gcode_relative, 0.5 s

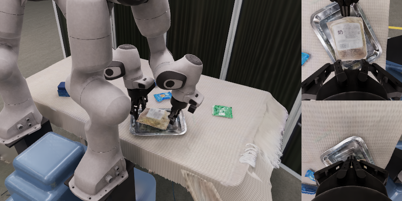R 333 -353 41, 0 21 -98, -100 -6 -1, 1. L 304 -198 35, 0 -18 -98, -100 -6 1, 59. Camera -423 -709 747, 69 43 -58, 53 -85 0

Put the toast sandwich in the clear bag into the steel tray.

T1 G91 G1 X1.7 Y-9.3 Z-4.3 A0.0 B0.0 C0.0 S0.2
T2 G91 G1 X-1.7 Y9.2 Z-4.7 A-0.1 B-0.2 C-0.2 S59.1
